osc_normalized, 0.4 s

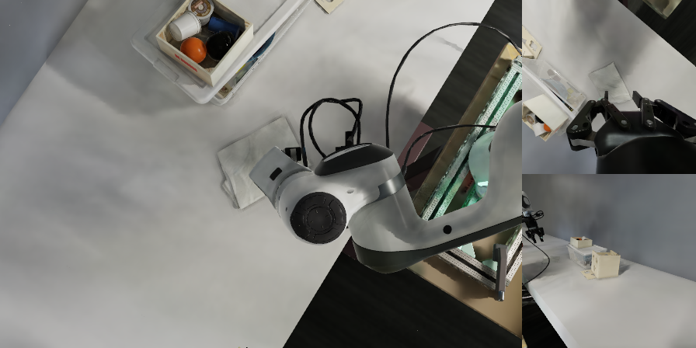R 323 -372 158, -17 -19 -97, 78 57 -25, 59. Camera 450 -354 1221, -10 -6 -99, -54 84 0

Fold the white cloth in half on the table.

[0.094, -0.035, -0.250, -0.156, 0.198, 0.273, -0.06]
